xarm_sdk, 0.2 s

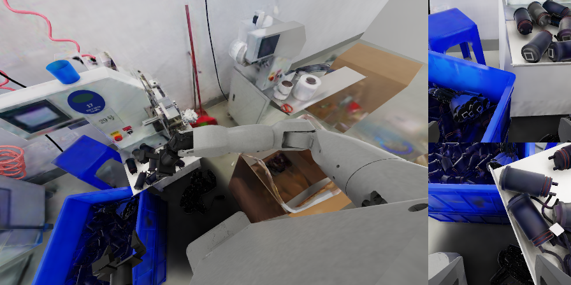R 487 123 164, 11 64 -76, 96 -28 -10, 53. L 313 329 123, 93 2 -36, 1 -100 -1, 89. Base. Head -30 58. Camera 182 22 746, 46 -27 -85, -49 -87 1
right.set_servo_cartesian([487.3, 123.2, 163.9, -172.7, -40.2, 69.1])
right.set_gripper_position(505)
left.set_servo_cartesian([312.7, 329.0, 122.9, -178.5, -68.8, -0.6])
left.set_gripper_position(839)
base.move(0.0, 0.0, 0.0)
head.move(-29.6, 57.7)

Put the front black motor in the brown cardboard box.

right.set_servo_cartesian([494.6, 148.9, 142.7, -174.6, -36.7, 76.9])
right.set_gripper_position(511)
left.set_servo_cartesian([316.7, 325.0, 137.6, -178.0, -70.0, -1.6])
